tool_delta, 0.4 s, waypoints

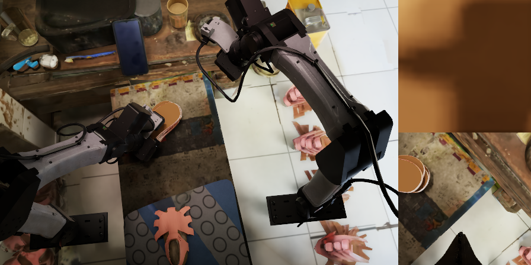R 44 710 405, -40 89 21, 55 5 83, 0. L -169 918 271, 22 93 28, 79 0 -61, 66. Camera 933, -1 95 31, 100 2 0

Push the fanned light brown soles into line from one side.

R500500500500500500500 L500500500500500500495
